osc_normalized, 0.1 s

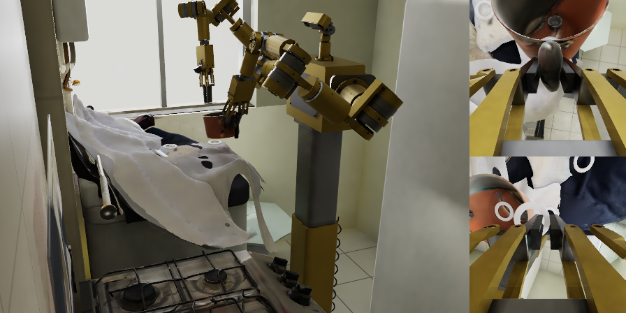R 371 -204 388, 1 22 -98, 17 -96 -21, 10. L 341 1 334, 8 -44 -90, -99 -17 0, 25. Camera 936 1678 854, -32 -88 -34, -94 34 0

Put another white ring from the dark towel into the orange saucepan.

[-0.024, 0.116, 0.073, 0.000, 0.000, 0.000, 1.00, 0.000, 0.000, 0.000, 0.000, 0.000, 0.000, 1.00]
